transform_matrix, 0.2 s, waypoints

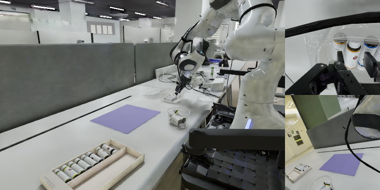R 471 -470 56, 46 -23 -86, 15 97 -17, 37. Camera 20 758 417, 50 -82 -28, -85 -52 0
matrix: -0.877 0.153 0.456 0.471 0.052 0.973 -0.226 -0.470 -0.478 -0.175 -0.861 0.056; gripper: 0.037

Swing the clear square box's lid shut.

matrix: -0.877 0.152 0.456 0.471 0.053 0.974 -0.222 -0.465 -0.478 -0.171 -0.862 0.111; gripper: 0.036
